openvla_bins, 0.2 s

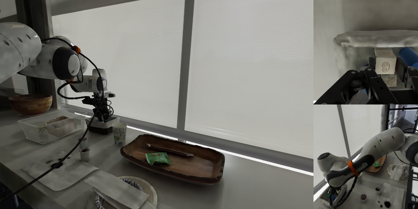R -358 118 1081, -2 96 27, -92 -12 37, 38. Camera 445, 4 -97 -23

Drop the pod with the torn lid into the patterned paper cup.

128 118 125 127 128 128 111
